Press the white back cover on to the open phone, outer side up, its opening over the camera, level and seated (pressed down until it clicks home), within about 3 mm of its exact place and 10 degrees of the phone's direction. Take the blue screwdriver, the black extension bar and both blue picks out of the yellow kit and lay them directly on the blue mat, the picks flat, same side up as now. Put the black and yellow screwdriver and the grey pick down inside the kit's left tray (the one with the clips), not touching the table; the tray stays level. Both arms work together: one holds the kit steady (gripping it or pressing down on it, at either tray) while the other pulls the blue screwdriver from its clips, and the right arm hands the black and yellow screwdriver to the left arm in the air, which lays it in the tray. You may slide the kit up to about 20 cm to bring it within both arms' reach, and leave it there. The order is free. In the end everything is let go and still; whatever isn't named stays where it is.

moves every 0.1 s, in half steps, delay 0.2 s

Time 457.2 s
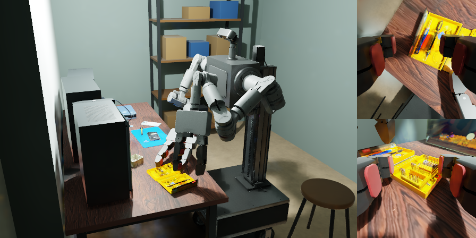C520 R488705628467527410406501535106e508671796 L514692591490592463420515559106e551624581

R481504523500484500500
R479502522500484500500
R482502519500484500500
R482502519500486500500
R489500513500492500500
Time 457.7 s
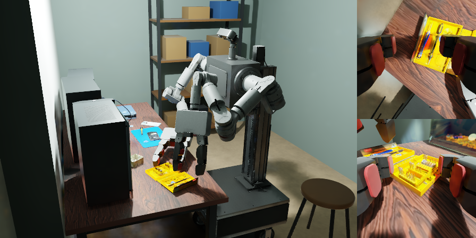C520 R485705632479526406403501522106e499667803 L514692591490592463420515559106e551624581

R491502512500492500500
R489502513500490500500
R489502513502490501500
R491502512502490501500
R489500511499490502500
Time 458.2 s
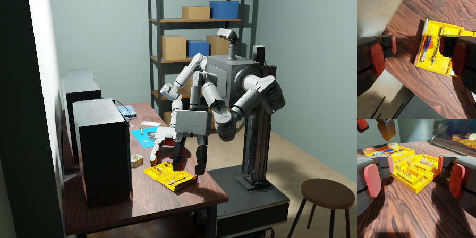C520 R482705636488527404401502513106e495665809 L514692591490592463420515559106e551624581

R490500509499492502500
R492502510500494500500
R495502509500492500500
R493502506501494503500
R495502507501494503500
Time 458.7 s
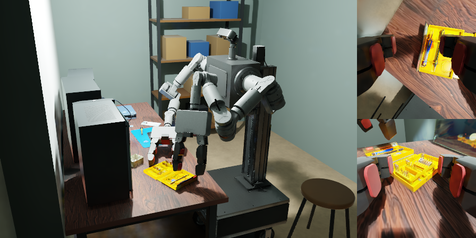C520 R479705638495526404400502506106e493664812 L514692591490592463420515559106e551624581

R495502507
R493502506500496500500
R496502505500494500500
R499500504
R496502505
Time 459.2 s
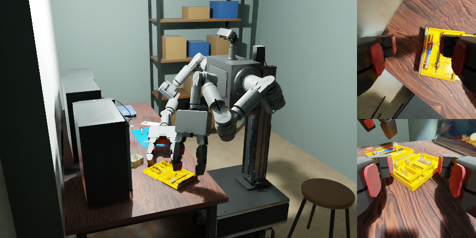C520 R478705640499527404400503501106e492663812 L514692591490592463420515559106e551624581

R497502503500496500500
R497502503
R499500504499496502500
R496502505
R497502503501496503500
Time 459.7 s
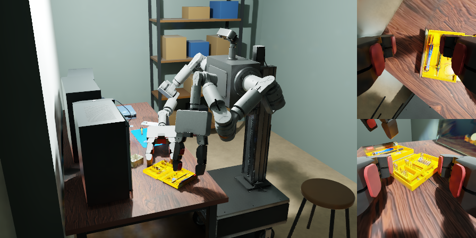C520 R477705641502527404400502498106e491662812 L514692591490592463420515559106e551624581

R497502503
R498500506499496502500
R498502506
R497502503500496500500
hold
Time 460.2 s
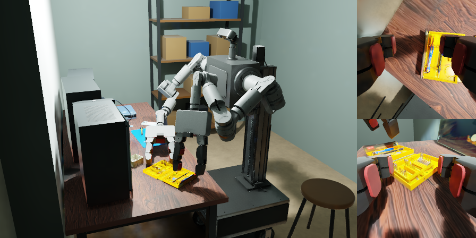C520 R476705642505526404400502496106e490661812 L514692591490592463420515559106e551624581

hold
hold
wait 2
R502492501
R500484500
R503488497500502500500
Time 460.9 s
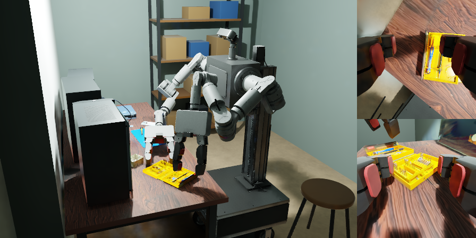C520 R476705642506526404400502494106e490661812 L514692591490592463420515559106e551624581

R507496492500506500500
R507498492500506500500
R505500493
R505500493501504498500
R507500494
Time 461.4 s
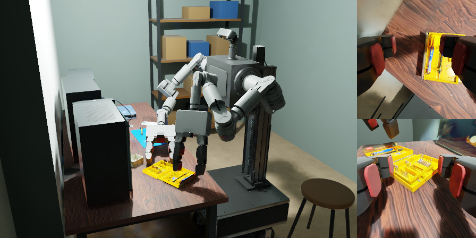C520 R476704641503527404400500497106e489660813 L514692591490592463420515559106e551624581

R507498494500504500500
R505498493
R504500495501504498500
R504500495
R503498497
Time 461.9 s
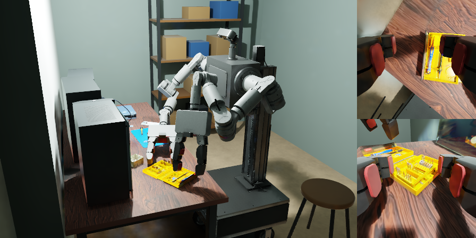C520 R478704639500527404400500500106e489661812 L514692591490592463420515559106e551624581

R503498497500502500500
R503500497
R501500496
R503498497500502500500
R503498497
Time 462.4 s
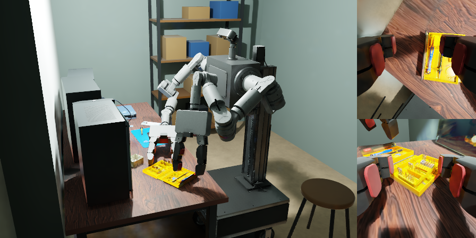C520 R479704639498528404400501502106e489660812 L514692591490592463420515559106e551624581

R501500496501504498500
R501500496
R503498497
R503498497500502500500
R503500497
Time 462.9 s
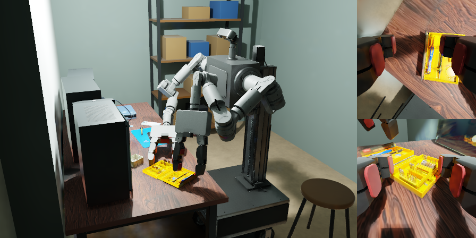C520 R480704638497528404400501504106e489660811 L514692591490592463420515559106e551624581

hold
hold
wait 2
R501500498
R498504499
R500506500
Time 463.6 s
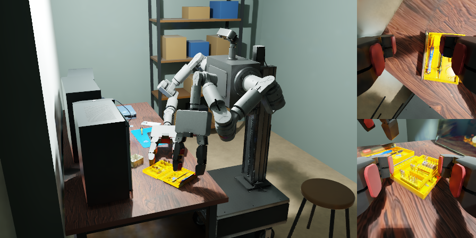C520 R480704637496528404400500504106e489660811 L514692591490592463420515559106e551624581

R500504500
R500504500
R500504500
R503506499
R501506498
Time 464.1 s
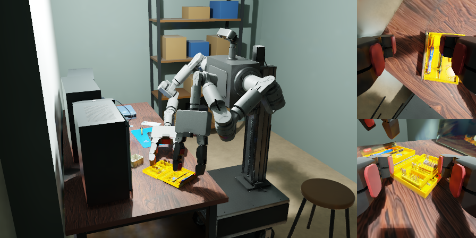C520 R481705637496528404400501504106e490661811 L514692591490592463420515559106e551624581

hold
R500502500
R500504500
R500504500
R500500500
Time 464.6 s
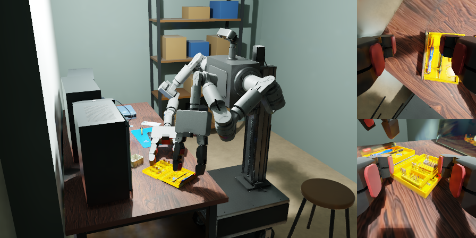C520 R481705637496528404400501504106e491662810 L514692591490592463420515559106e551624581

hold
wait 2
R500504500
R500506500
R500506500
R500508500
